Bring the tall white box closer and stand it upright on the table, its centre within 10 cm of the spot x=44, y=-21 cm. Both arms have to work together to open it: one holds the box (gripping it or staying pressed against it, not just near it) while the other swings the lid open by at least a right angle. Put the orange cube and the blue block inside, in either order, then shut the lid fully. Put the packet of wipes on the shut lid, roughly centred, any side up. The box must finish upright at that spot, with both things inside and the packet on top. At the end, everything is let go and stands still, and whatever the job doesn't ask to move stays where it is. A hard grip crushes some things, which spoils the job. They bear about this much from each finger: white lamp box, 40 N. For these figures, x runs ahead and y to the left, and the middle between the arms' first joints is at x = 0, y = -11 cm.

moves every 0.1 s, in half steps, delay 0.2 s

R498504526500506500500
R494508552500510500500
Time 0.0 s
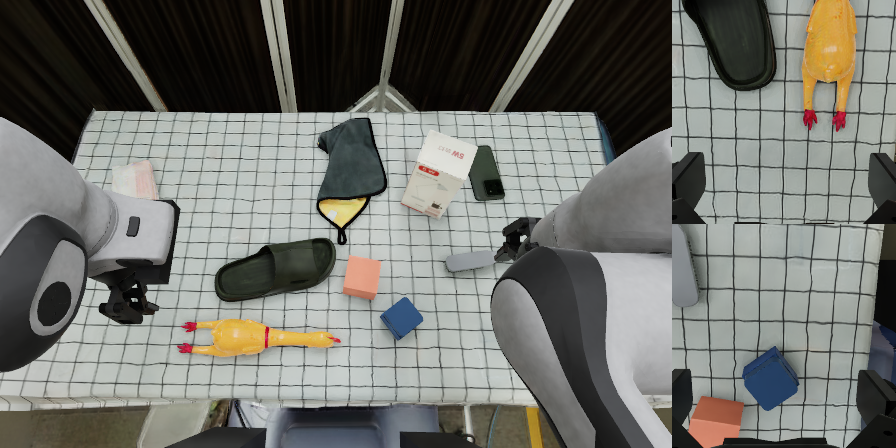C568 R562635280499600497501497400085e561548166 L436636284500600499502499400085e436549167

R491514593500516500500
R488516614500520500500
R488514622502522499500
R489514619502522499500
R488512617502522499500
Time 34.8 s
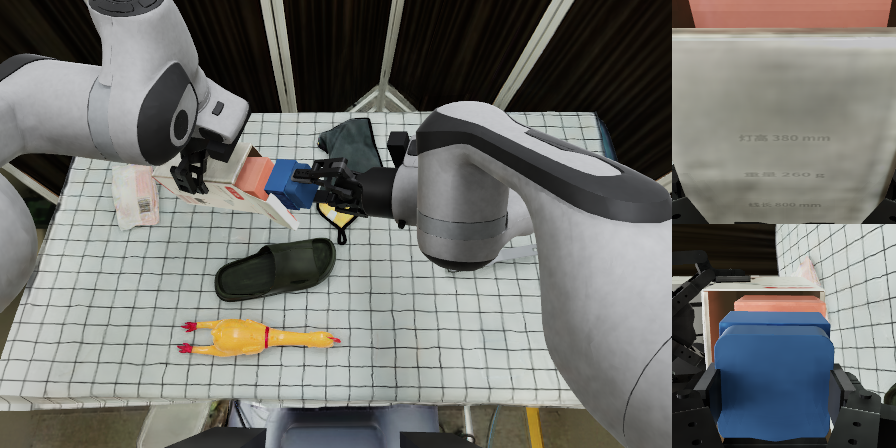C568 R487638324412538527536593488051e558542216 L446648336495600501470499404081e439544224

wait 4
R486506505
R472510509
R455518516
R451522521
R451522521
R453520520
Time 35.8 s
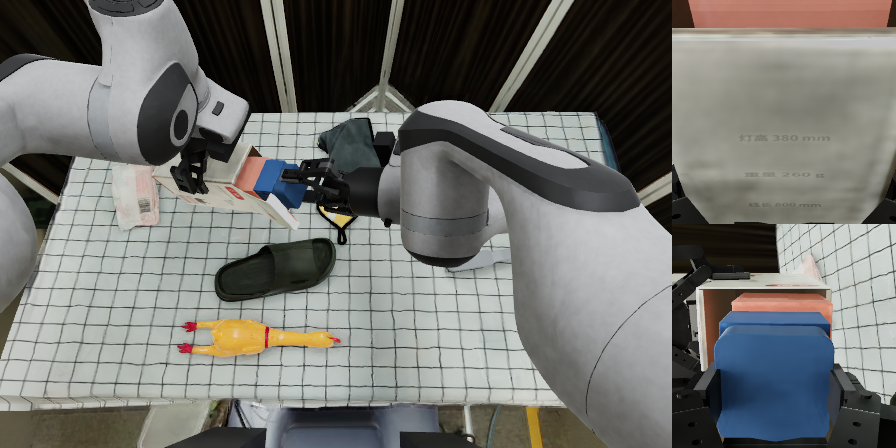C568 R480641326411538526536593488051e555543219 L446648336495600501470499404081e439544224

R458518516
R461516514
R478510510501502502534
R492504506501502502534
R499500503500500500533
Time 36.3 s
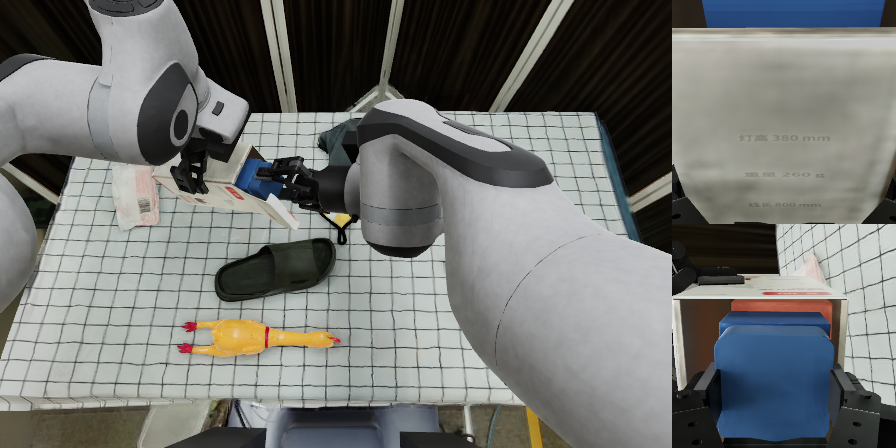C568 R470644329411538527536593488051e549546225 L446648336495600501470499404081e439544224

R498500501500500500524
R498500501500500500515
R498502501500500500507
hold
hold
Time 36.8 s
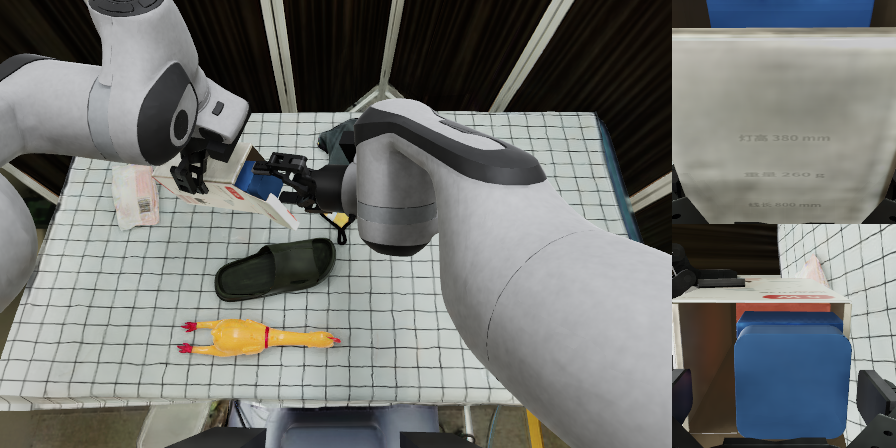C568 R470645329411537527535593489085e550545224 L446648336495600501470499404081e439544224

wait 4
R531490486
R564482469
R615446446499502488460 L519502499499496488490
R639420434499502477460 L540504499496494476490
R596416420500510468460 L550506500493494471490
R544440408502514467460 L550508502494494473490
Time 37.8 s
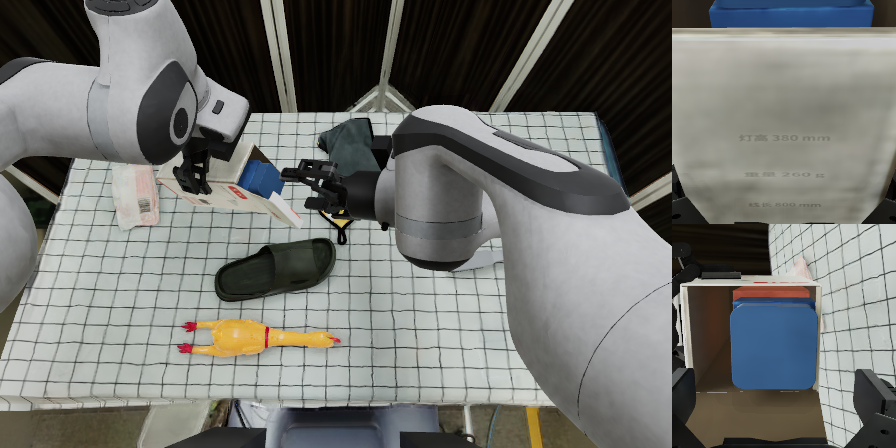C568 R486638323414542528541591488077e557543214 L449648336501600500472500404081e439544224

R498480405506516462460 L551506504495494472490
R493482418508516466460 L550504500494494470490
R492500474509516467460 L549504501493494471490
R491516523511514466464 L550504502493494471490
R512506571504506471473 L547504502495494475490
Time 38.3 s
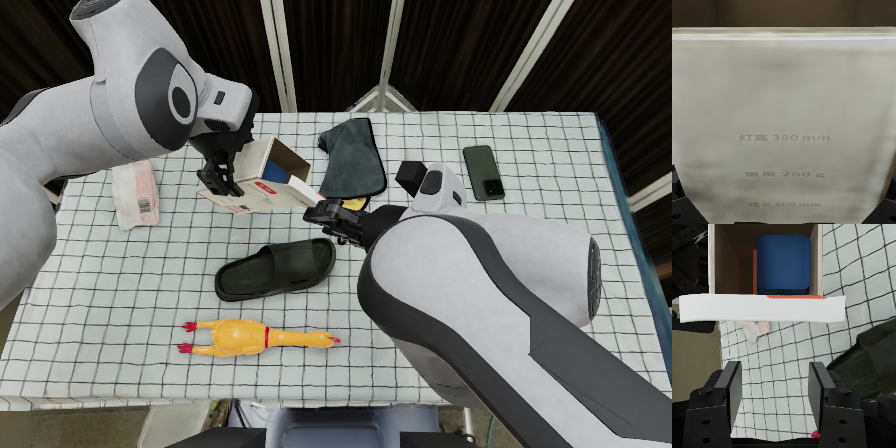C568 R494626303434563541564576487031e572543182 L462650336527596495478501402081e440545228

R536482585498500475482 L542504501496494476490
R542476583489494488492 L522502500498496487490
R519494571484488498500 L506502501
R495520571481484504500
R496524575478482503500
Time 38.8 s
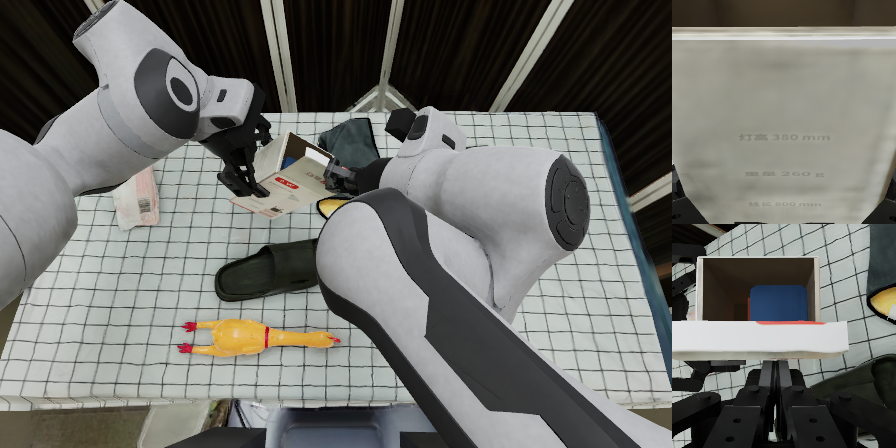C568 R499625321447575539577562486001e562542193 L472651336545589493483501401081e441546231

R482532563478482503499
R473538552481484504499
R474540532488490501499
R480530521491494501499
R492510506
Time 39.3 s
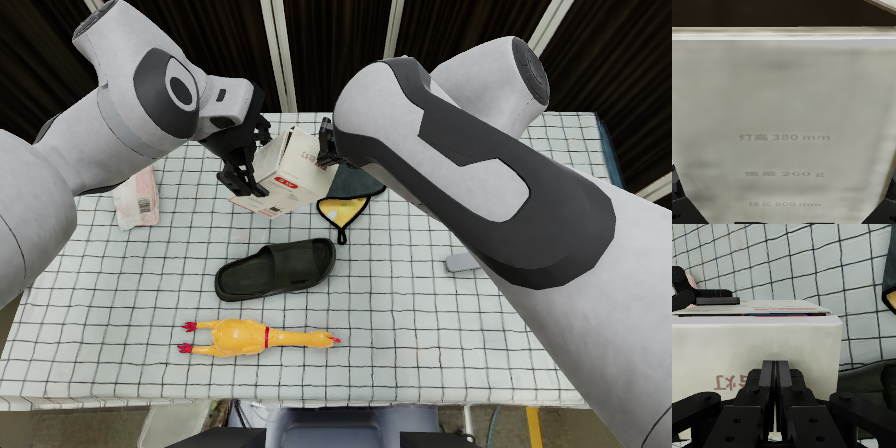C568 R494635336441579518578561486001e556542215 L472650337545589493483501401081e441546231

hold
L503498498
hold
hold
hold
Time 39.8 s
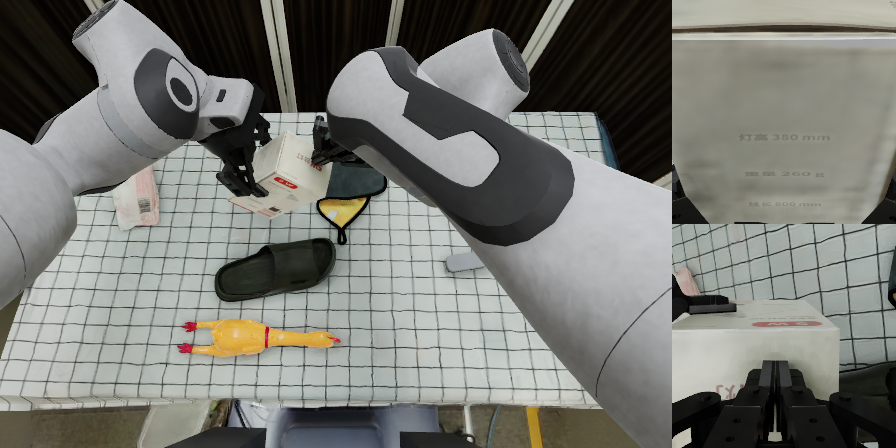C568 R493637337440579516578562486001e555543219 L471651336544589493483501401081e441546231

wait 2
R520474494
R538450489
R575424478500500500540 L530504494495508489490
R595424472499500498540 L560510486491514480490
R614458468491510487540 L600516483486522469490
R620486467484520477540 L616518482484526462490
R620512467484524472540 L625516481482526456490
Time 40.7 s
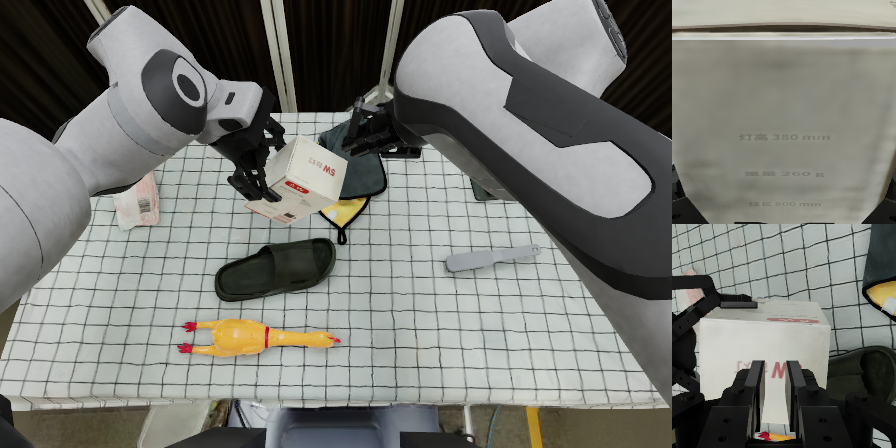C568 R510622332442579517578561484017e560541208 L481651333553583485475498403081e442548235

R622518466485522474540 L620516481484526458490
R626522465485522474540 L618522478484528458490
R623520467485522474537 L617530481484528458490
R621518468486522476529 L596564488487518470490
R623518467486522476520 L576590492492510481490
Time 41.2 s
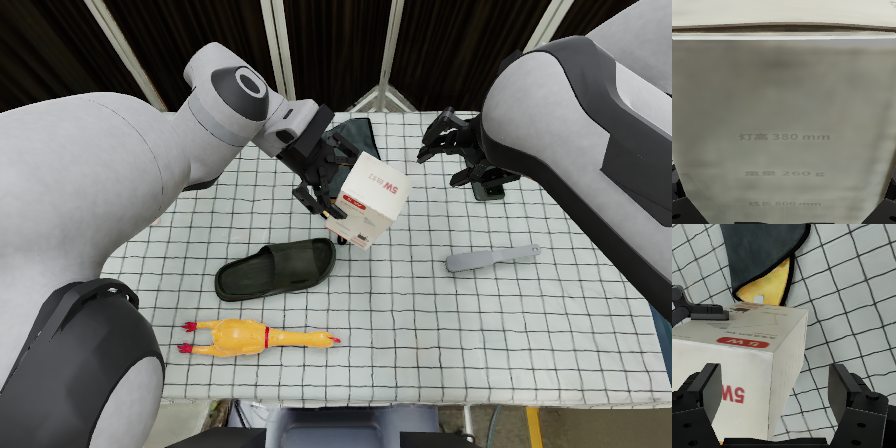C568 R545626323467593514583536457064e564541198 L517657325574550455448499415081e449560253

R625520466485522474512 L538586496499504491490
R622520466485522474500 L514572503
R618518468486522476500 L496548508
R618518471486522476500 L498536504
R586514480490516482500 L501520502
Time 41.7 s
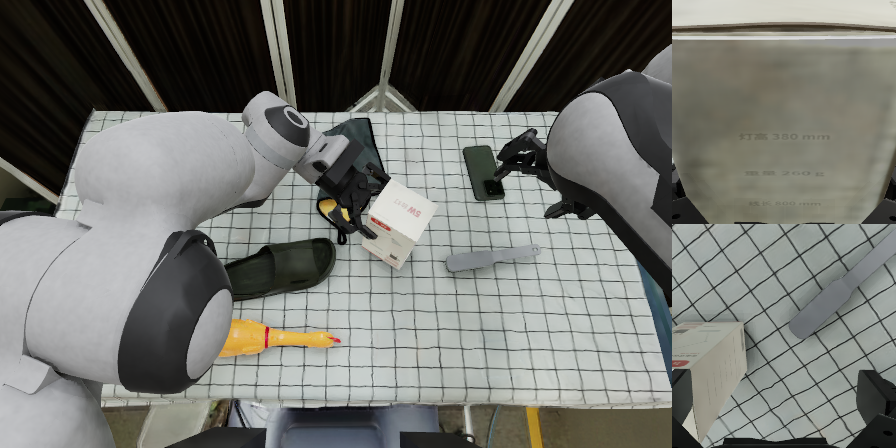C568 R578631314490599505577511437085e564541196 L527677324575542450444500417081e453574265

R551508490492508488500 L502508503
R519500496497504495500 L499502503500500500514
R507498500 L498504501
L498504501
hold
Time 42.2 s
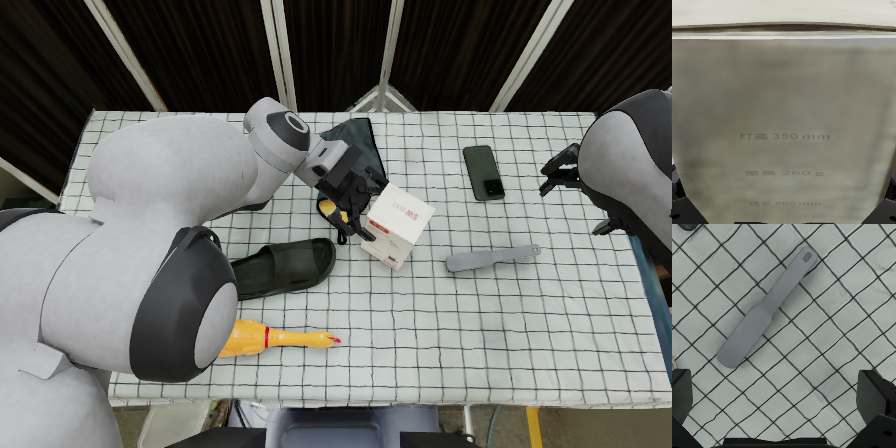C568 R591633311500600500572500431085e564541197 L527679324575542450444501417085e453576267

hold
hold
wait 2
L482490512
L464480525
L439460539
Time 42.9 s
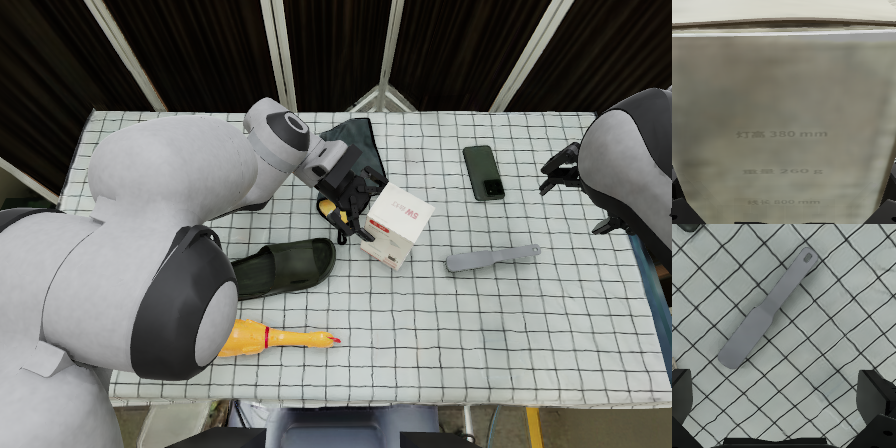C568 R590633311500600500572500431085e564541197 L526679324575542450444501417085e452576267

L430452543
L408454543506504505500
L390462541511508509500
L373486526522516519500
L368508512532522526500
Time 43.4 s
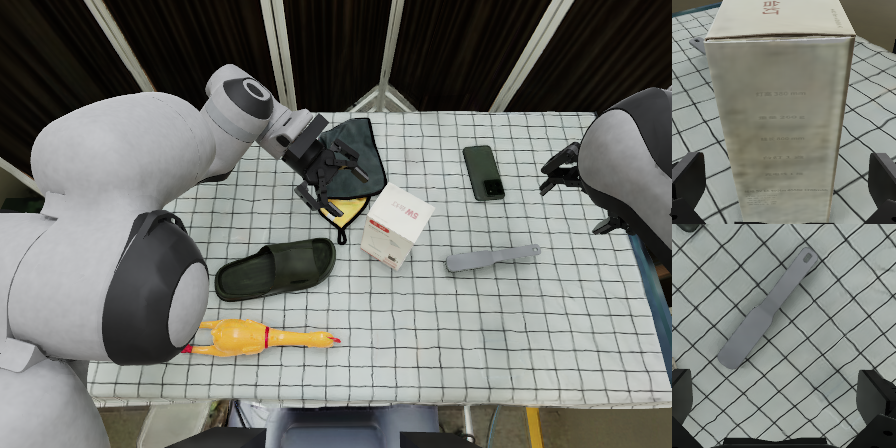C568 R591633311500600500572500431085e564541197 L504669336573547450442502418085e446574267

L372522504536524531500
L373522502536522529500
L367522503535522527500
L367522503535522527500
L370520504535522527500
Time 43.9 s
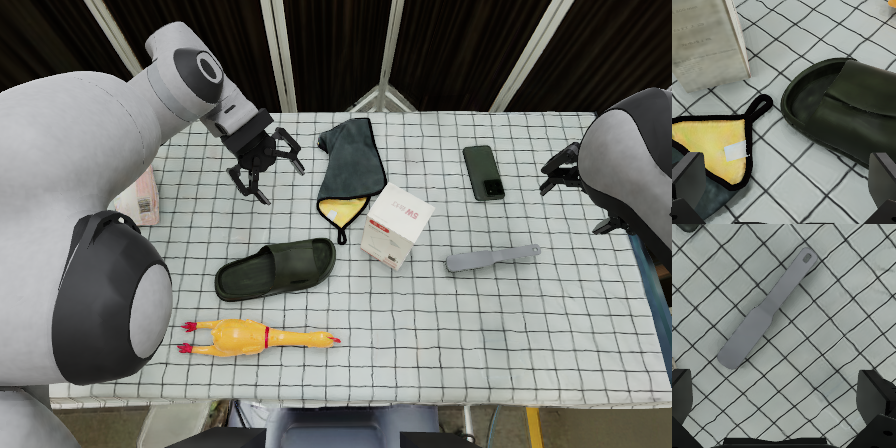C568 R591633311500600500572500431085e564541197 L468673339547578458425509434085e441566261

L370522504535522527500
L369522502535522527500
L367520503536520529500
L370522504536520529500
L369526502535522527500
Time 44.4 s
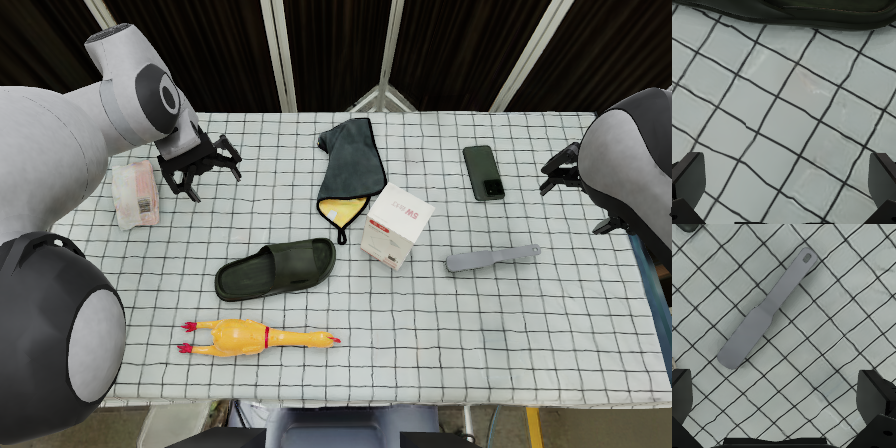C568 R591633311500600500572500431085e564541197 L432678342517596480411506454085e438559253

L371534503526518521500
L371536503519510514500
L372540507509504506500
L376544509
L409538511
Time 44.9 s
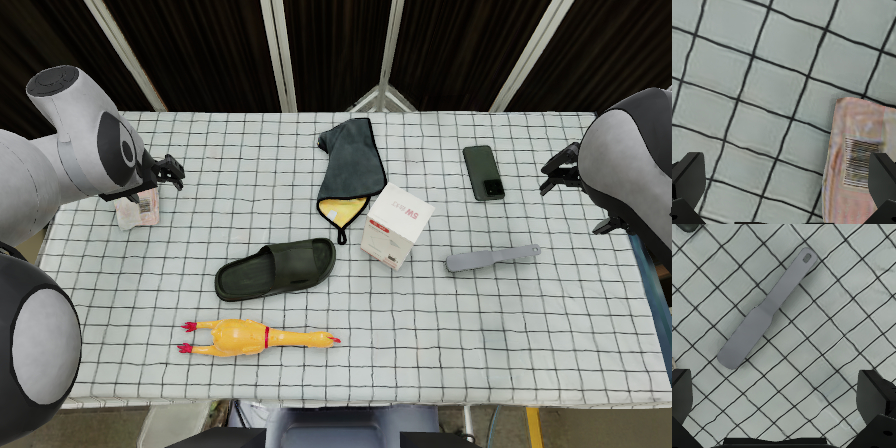C568 R591633311500600500572500431085e564541197 L397687343499600500406499467085e432558251

L437528511
L480510506
L497500502
L504496499
L503498498
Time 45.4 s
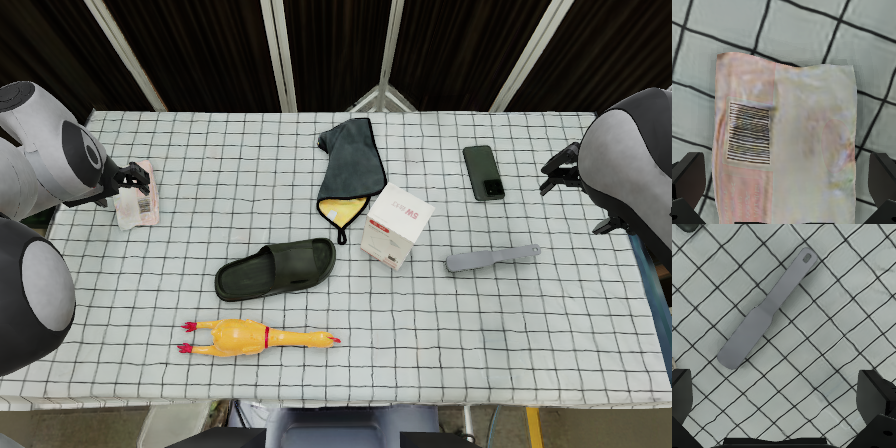C568 R591633311500600500572500431085e564541197 L382693345499600500406499467085e426564258

hold
hold
hold
hold
hold
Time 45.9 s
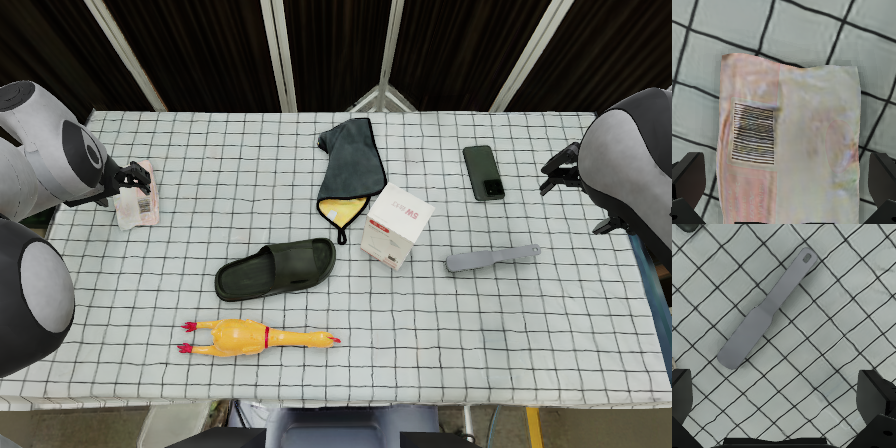C568 R591633311500600500572500431085e564541197 L383693345500600500406500467085e426564258

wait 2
L492516517
L486532536500502500500
L483548543
L488548535
L494538516
L497532507
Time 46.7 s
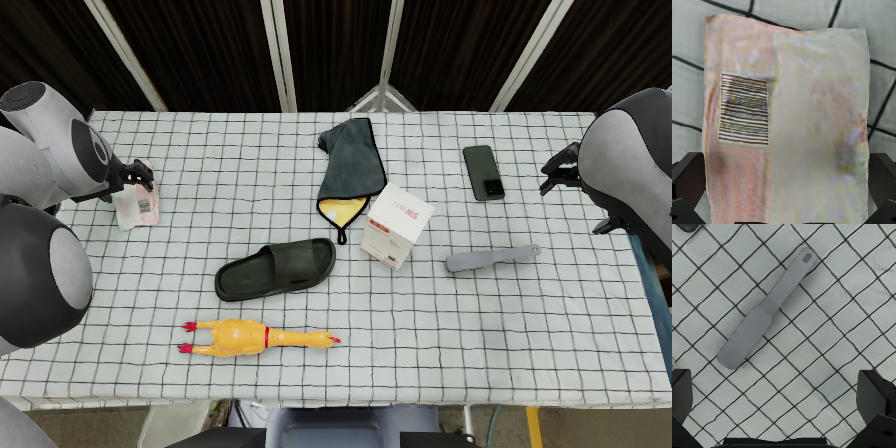C568 R591633311500600500572500431085e564541197 L380701351499600500405499468085e424570263

L501520502499502498475
L501508502499502498475
L501498504499500498478
L501502502500500500483
L499502503500500500483e486500497
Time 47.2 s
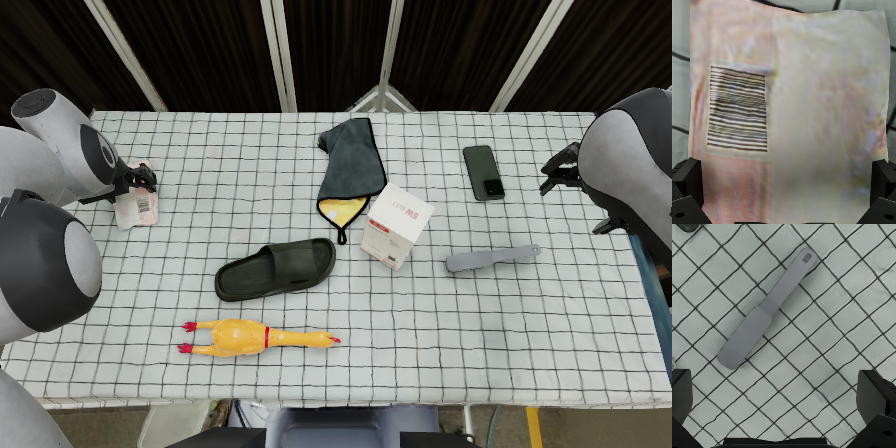C568 R591633311500600500572500431085e564541197 L380705351500600499405500469077e423574266

L499502503500500500483e486500497
hold
hold
hold
hold
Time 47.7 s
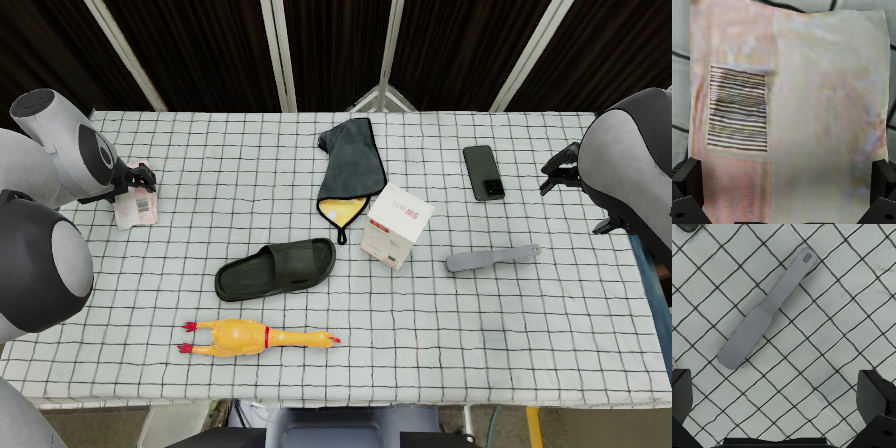C568 R591633311500600500572500431085e564541197 L380705352500600500405500469077e421574266

hold
hold
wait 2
L508468497
L518434495
L538392491
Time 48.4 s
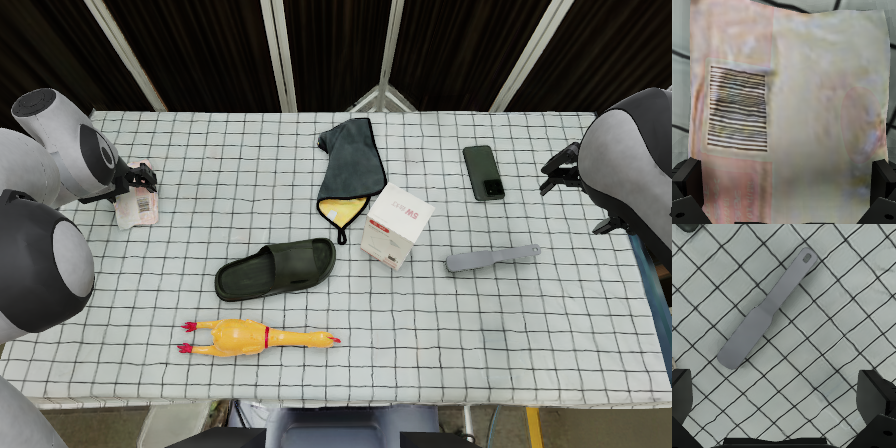C568 R591633311500600500572500431085e564541197 L380704352500600499405500469077e422571263

L550378485
L573392479500492500490
L588406476500484500490
L606430474501480502490
L613442474499478503490
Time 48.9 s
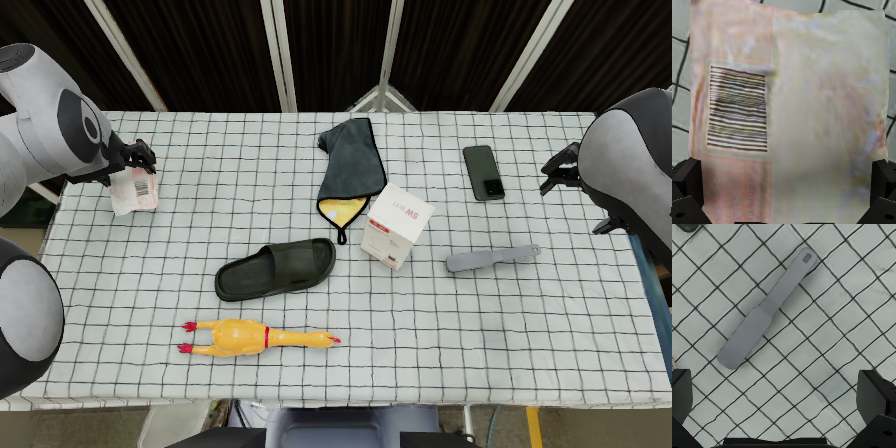C568 R591633311500600500572500431085e564541197 L393679349501600500406501465077e428559252

L616454472500478500490
L617454473500478500490
L616454472501478502490
L619454472501478502490
L619454472500478500490
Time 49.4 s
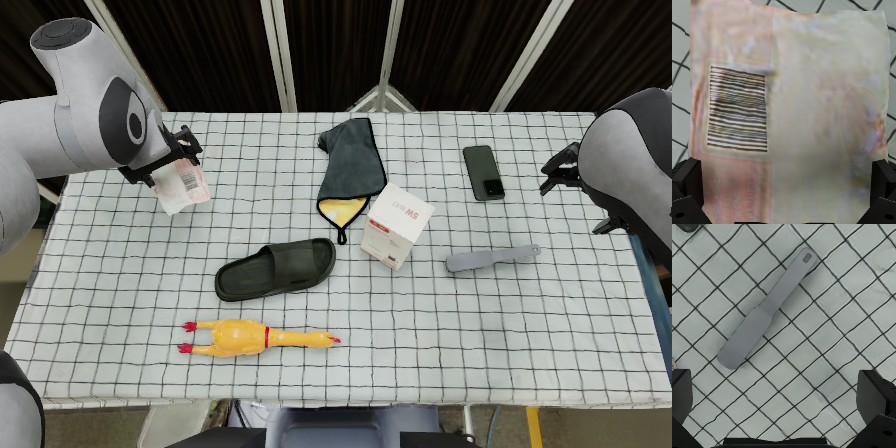C568 R591633311500600500572500431085e564541197 L427663343500600500417500445077e437548236

L615454473500478500490
L617454473500478500490
L620454474500478500490
L617456473500478500490
L617456476501478502490
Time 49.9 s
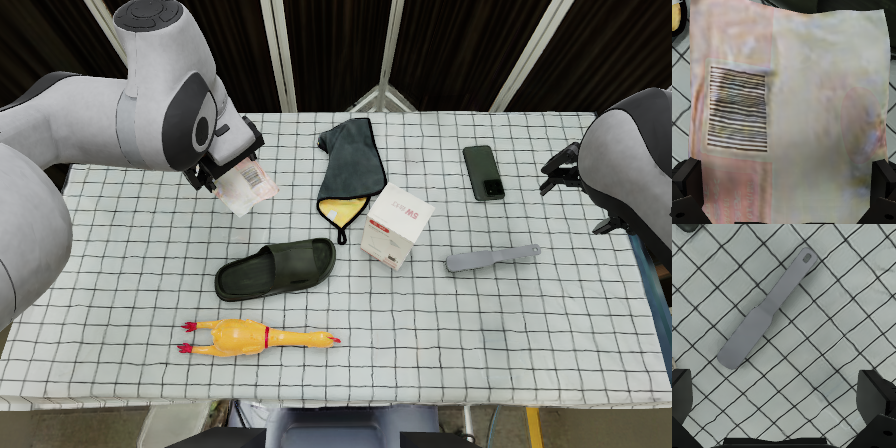C568 R591633311500600500572500431085e564541197 L460651336501600500430501429077e441545226

L620464474501476502490
L623470474498476501490
L624480476500486500490
L625488478
L627502477
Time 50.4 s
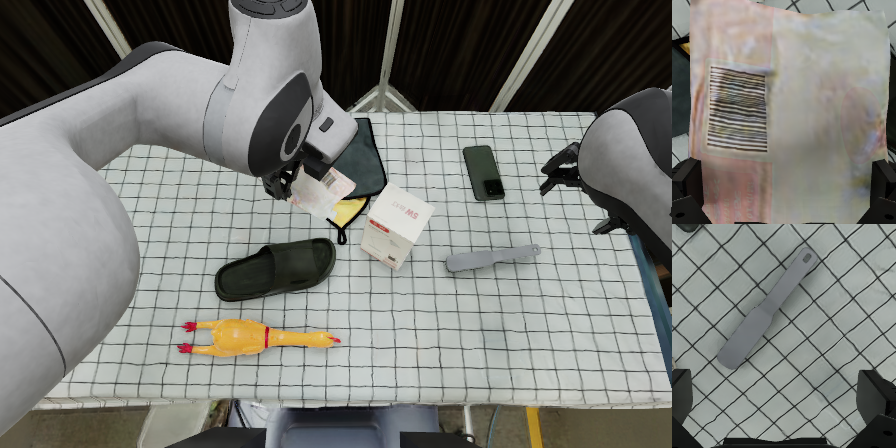C568 R591633311500600500572500431085e564541197 L489643329500600500444500417077e446544224

L626508475
L624516479
L622522477
L579546488
L535566498
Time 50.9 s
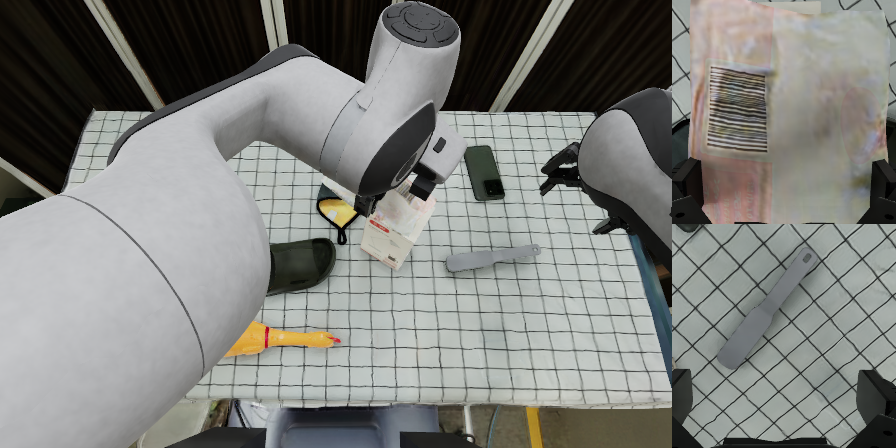C568 R591633311500600500572500431085e564541197 L526646322500600500445500417077e455548230

L499558506
L499536503
L504508499
hold
L500500500500500500514
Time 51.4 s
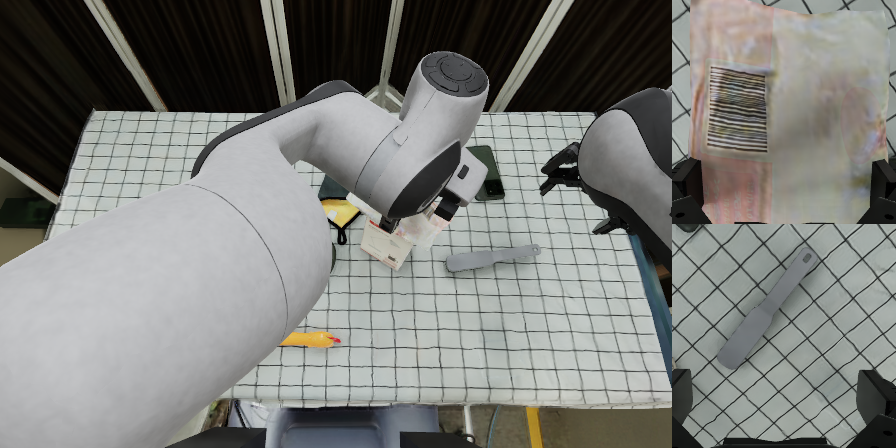C568 R591633311500600500572500431085e564541197 L531657321500600500445500417077e460551235

L500500500500500500508
L500500500500500500508
hold
hold
hold
